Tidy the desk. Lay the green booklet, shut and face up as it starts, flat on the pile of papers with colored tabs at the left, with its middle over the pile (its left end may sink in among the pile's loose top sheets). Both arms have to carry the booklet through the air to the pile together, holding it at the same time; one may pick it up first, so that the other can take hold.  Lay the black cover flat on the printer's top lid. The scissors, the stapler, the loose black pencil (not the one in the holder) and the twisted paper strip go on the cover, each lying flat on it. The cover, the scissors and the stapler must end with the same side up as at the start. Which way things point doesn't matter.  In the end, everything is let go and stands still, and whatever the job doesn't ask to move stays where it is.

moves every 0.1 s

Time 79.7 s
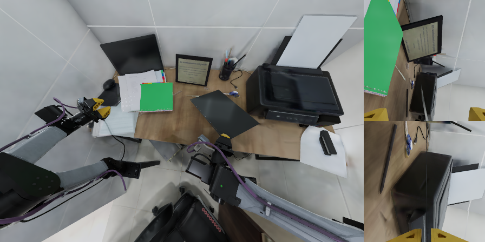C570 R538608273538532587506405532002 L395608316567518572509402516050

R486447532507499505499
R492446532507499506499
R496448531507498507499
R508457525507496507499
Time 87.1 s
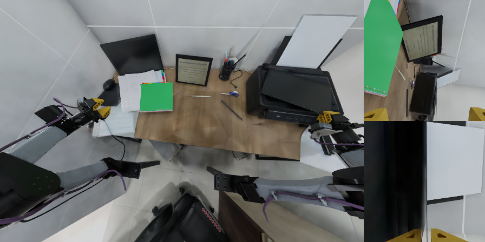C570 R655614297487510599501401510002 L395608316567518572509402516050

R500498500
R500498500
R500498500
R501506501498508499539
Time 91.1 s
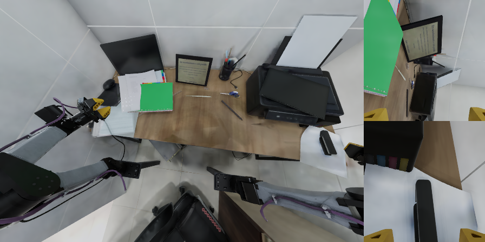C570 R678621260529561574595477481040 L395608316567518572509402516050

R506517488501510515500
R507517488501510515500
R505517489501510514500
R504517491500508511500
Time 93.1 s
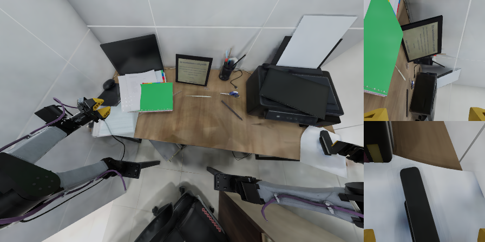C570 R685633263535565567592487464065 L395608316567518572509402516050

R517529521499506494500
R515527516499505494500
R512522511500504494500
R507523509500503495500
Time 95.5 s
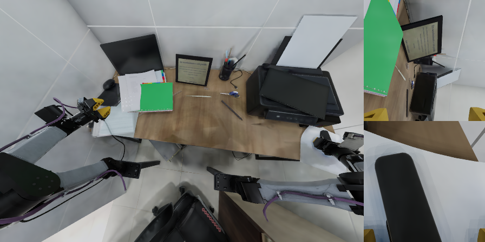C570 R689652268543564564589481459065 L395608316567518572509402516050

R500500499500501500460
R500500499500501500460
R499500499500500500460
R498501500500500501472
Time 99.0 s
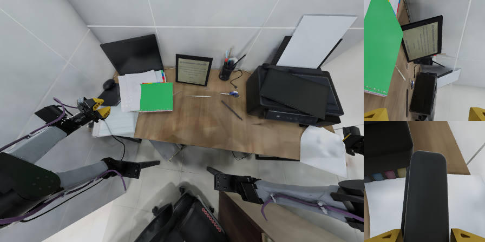C570 R677620267535571561590491458028 L395608316567518572509402516050

R497426518504500488490
R500432528504501488490
R502441535504503489490
R504446539504504489490
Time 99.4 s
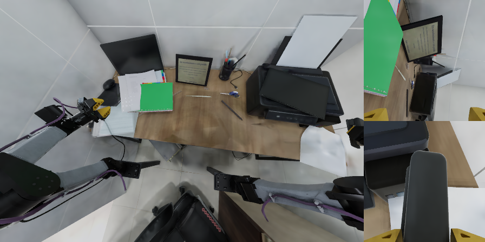C570 R673612275534572560591492459028 L395608316567518572509402516050

R504450545505504489490
R505454545505505490490
R507457546506506490490
R511461535506506490490
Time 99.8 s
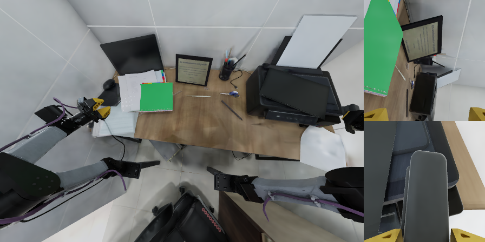C570 R668607289535572560590492458028 L395608316567518572509402516050

R511468536506506491490
R510472538506506492490
R509471545506507492490
R508469540507505491490
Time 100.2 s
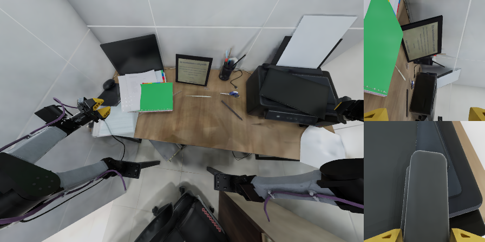C570 R665607299535573558589493455028 L395608316567518572509402516050

R505467541508505491490
R505467540508506490490
R504467546509507490490
R503473549510507490490
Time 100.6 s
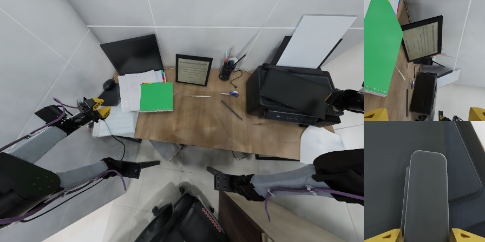C570 R660607309535574557588494453028 L395608316567518572509402516050

R503477548510506490490
R511475537511506489490
R520478528511506488490
R525479522512505487490
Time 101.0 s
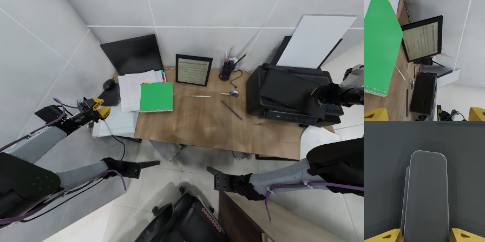C570 R655611318535575557588496452028 L395608316567518572509402516050

R525482520511504487490
R523483517510503488490
R522484516510503489490
R522483515510503489490
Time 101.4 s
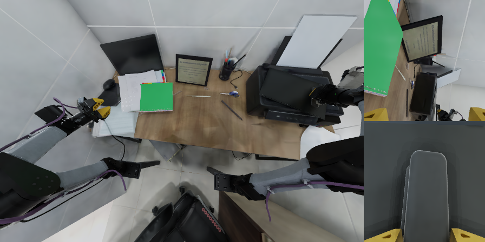C570 R657613319536574557587495451028 L395608316567518572509402516050

R521484515509503489490
R520486514508502490490
R519487513508502490490
R518489512507502491490
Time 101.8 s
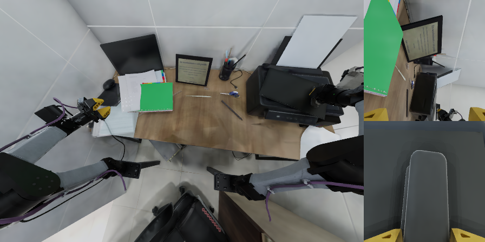C570 R658614320538572559587495450028 L395608316567518572509402516050

R517492511507502491490
R516491510506502492490
R515491509506502493490
R514490508505502493490
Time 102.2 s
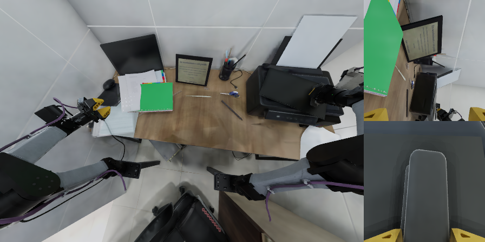C570 R659615321540569560586494450028 L395608316567518572509402516050

R513490508505502494490
R513489508504502494490
R513489507504502494490
R513489507504502494490
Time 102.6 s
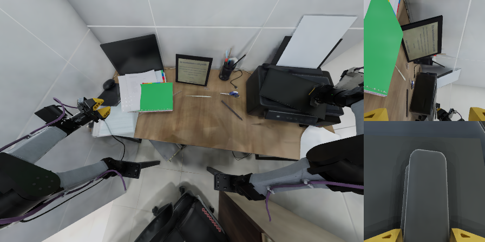C570 R659615321540569560586494450028 L395608316567518572509402516050

R511489507504502494490
R509489506504502495490
R506488504503501496490
R504488504503500497490
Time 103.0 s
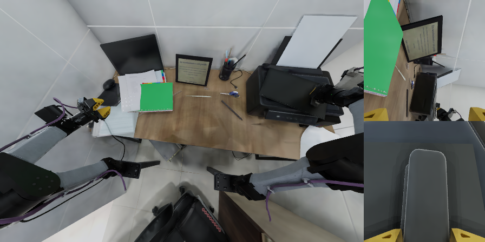C570 R661615322543567560585492448028 L395608316567518572509402516050

R502488503503500498490
R502488504503499498490
R502489503502499498490
R501491503
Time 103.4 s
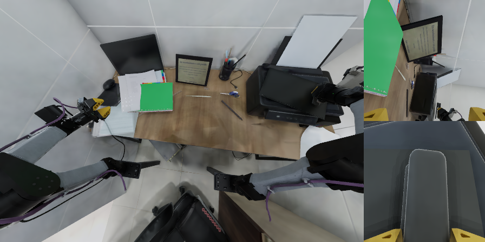C570 R662613322544566561585491448028 L395608316567518572509402516050

R500495502
hold
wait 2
R499497499500500500521
R499495499500500500521
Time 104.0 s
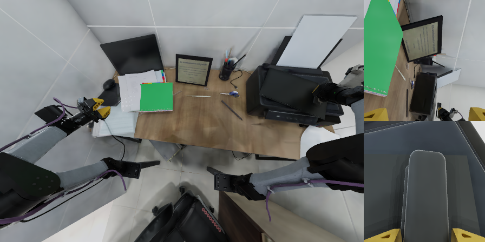C570 R663612323545565561585491447038 L395608316567518572509402516050

R498487497500500500519
R495481494
R489476491498498502500
R482474488496497503500
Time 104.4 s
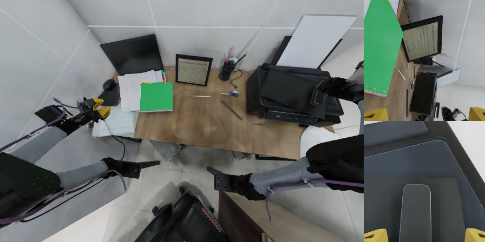C570 R664606324547561564584490447048 L395608316567518572509402516050

R467480490494492504500
R454484493492487505500
R442491498492482504500
R435498502492478505500
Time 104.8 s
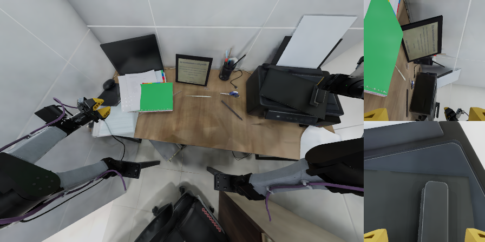C570 R656600325542563565588488455048 L395608316567518572509402516050

R438505501492478505500
R438514497491478506500
R438519495491478506500
R438520493491479506500
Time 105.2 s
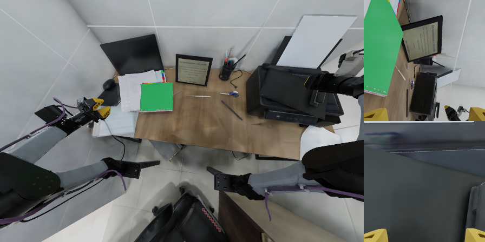C570 R642601328529566569595487472048 L395608316567518572509402516050

R437516493492478505500
R436513491493477505500
R438512489493478505500
R437513487493477505500
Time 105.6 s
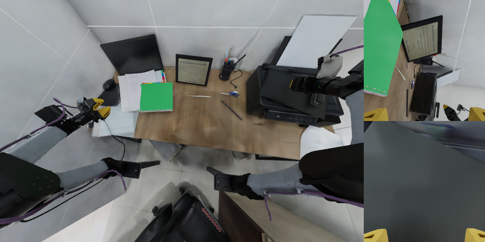C570 R629603329516568571599487490048 L395608316567518572509402516050

R436514485493477505500
R436515484493477506500
R435515481494477506500
R435515479494477506500
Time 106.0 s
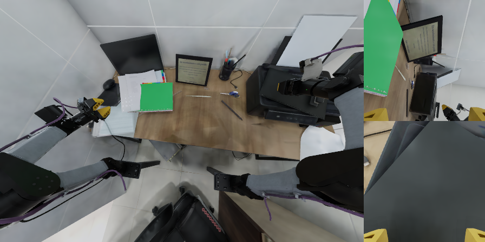C570 R616605330504570572599487507048 L395608316567518572509402516050

R436515477494478506500
R437514477495477506500
R437514474495477506500
R438515472494477506500
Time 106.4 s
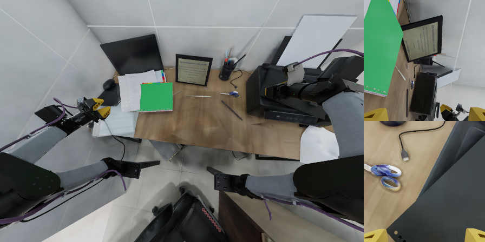C570 R602607328491570571596487526048 L395608316567518572509402516050

R440515471495478507500
R444514471495480507500
R449513470495482507500
R455511472495484506500
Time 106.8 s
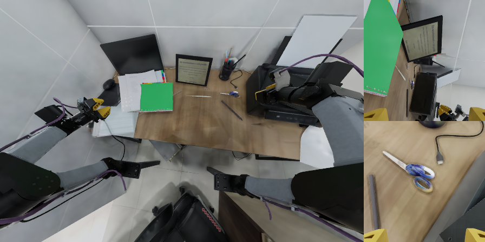C570 R589610324478570568590488543048 L395608316567518572509402516050

R464510474495487506500
R467510474494489507500
R470511474494490507500
R469511474493490507500
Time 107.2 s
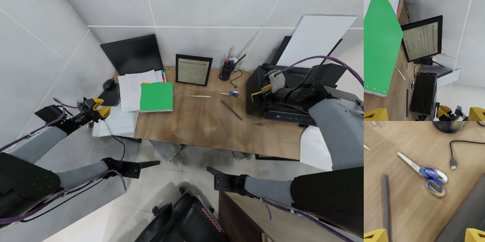C570 R584610323473570567586487549048 L395608316567518572509402516050

R470510474493490507500
R471510474494491507500
R471510473493491507500
R471510474493492507500
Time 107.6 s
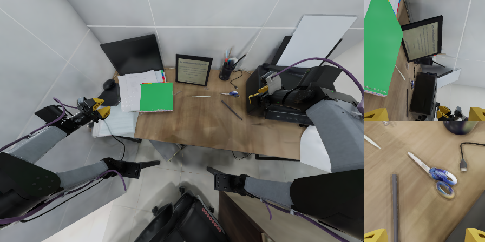C570 R581611322470570565584487553048 L395608316567518572509402516050

R474509476494492507500
R477509476494493507500
R480509477494494506500
R481508478493495506500
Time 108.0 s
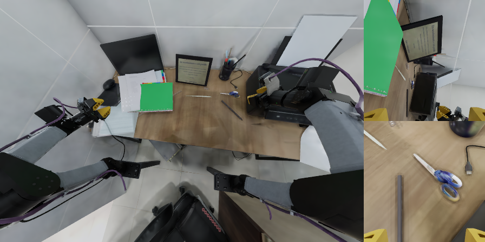C570 R580611322468569565583487555048 L395608316567518572509402516050

R481508478493496506500
R481507478493496506500
R483507480494496506500
R488505486495497505500
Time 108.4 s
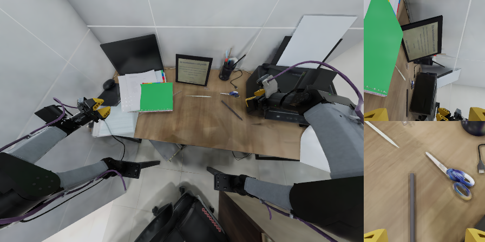C570 R577612318465570562582491557048 L395608316567518572509402516050

R493505491496498503500
R497505494497500502500
R499503497
R500502499
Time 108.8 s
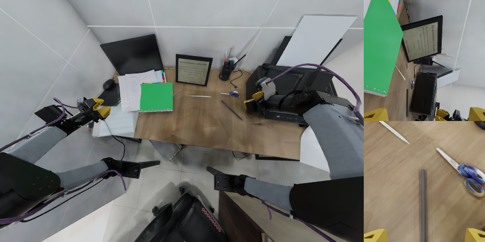C570 R575613316462571559581495558048 L395608316567518572509402516050

hold
R501499501
R501499501
R501499501
R501499501
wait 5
R501499501
R501499501
hold
hold
R494504514501500499494
R487509526501500498494
R486512529501500497500
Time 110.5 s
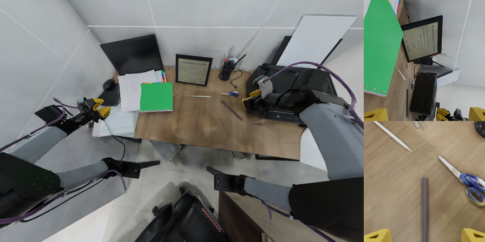C570 R571612319460570560580494560042 L395608316567518572509402516050

R488519535500502496500
R491522539500504496500
R495519537501504496500
R496522537502504495500
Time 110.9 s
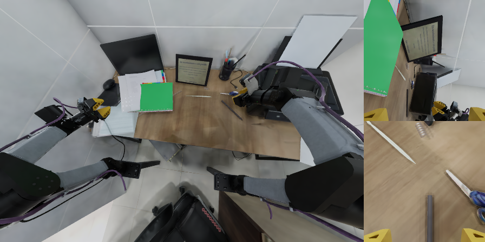C570 R564618326460571559579493561042 L395608316567518572509402516050

R498526538503504495500
R501522532503504495500
R504531524502504496500
R508537517502504497500
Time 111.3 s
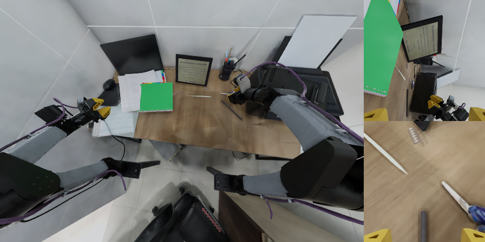C570 R561624333462569561579490560042 L395608316567518572509402516050

R508543513501503497500
R507553509498503498500
R507555508499502497500
R507550507500502497500
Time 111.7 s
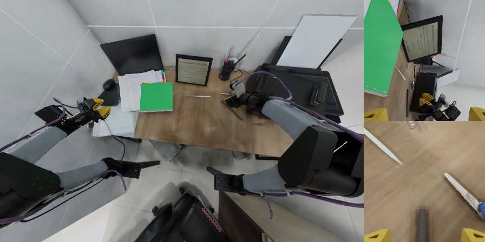C570 R562635334463570561580490560042 L395608316567518572509402516050

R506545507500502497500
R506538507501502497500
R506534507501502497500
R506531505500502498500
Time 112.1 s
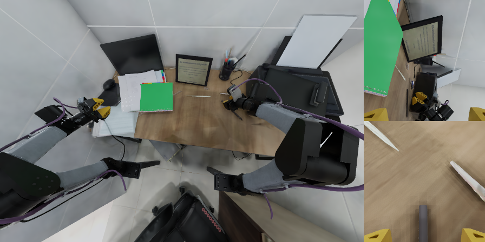C570 R562645334463569562580489559042 L395608316567518572509402516050

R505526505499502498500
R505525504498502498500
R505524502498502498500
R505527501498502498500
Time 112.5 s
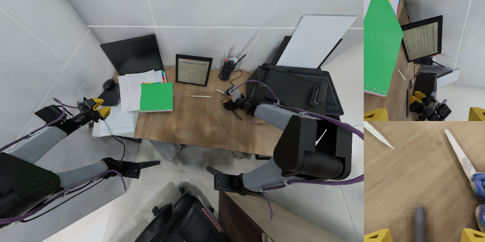C570 R562647335464568563580488559042 L395608316567518572509402516050

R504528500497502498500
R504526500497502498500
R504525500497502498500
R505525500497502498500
